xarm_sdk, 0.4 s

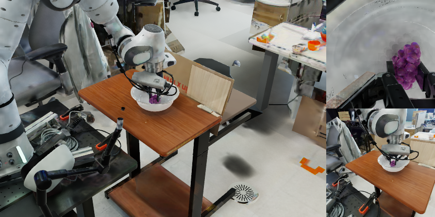R 595 -71 40, 11 12 -99, -50 86 5, 32. Camera -219 -1028 844, 55 61 -56, 74 -67 0
arm.set_servo_cartesian([594.7, -71.3, 40.1, 177.2, 8.8, -150.2])
arm.set_gripper_position(306)

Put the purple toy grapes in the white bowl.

arm.set_servo_cartesian([595.8, -71.9, 36.9, 177.3, 8.7, -150.2])
arm.set_gripper_position(0)
